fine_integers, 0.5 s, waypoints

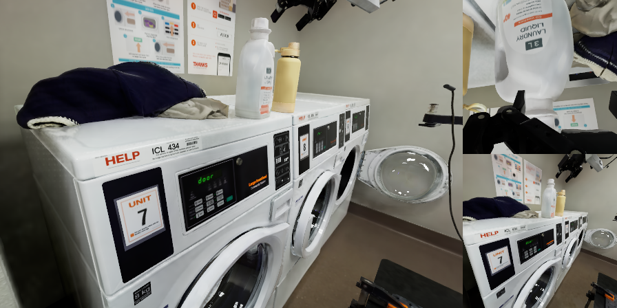R 536 -137 264, 76 -17 -63, 27 96 6, 85. Camera 207 445 136, 60 -73 -34, -76 -65 6
53604,-13735,26359,3327,22244,-788,8460

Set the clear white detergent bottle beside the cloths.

60035,-18685,32272,3096,20256,-1854,8460
